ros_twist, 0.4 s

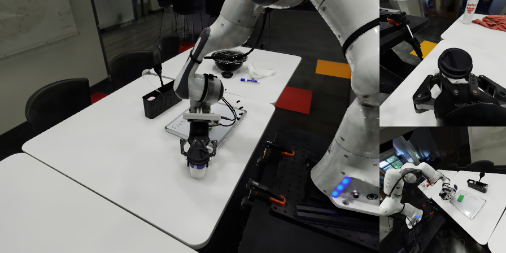R 426 18 47, -31 76 -58, 93 38 0, 64. Camera 182 573 663, 36 -73 -59, -90 -44 -1

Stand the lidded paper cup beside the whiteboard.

twist: {linear: {x: -0.001, y: -0.003, z: 0.035}, angular: {x: 0.00, y: 0.00, z: 0.00}}
gripper: {position: 0.065}
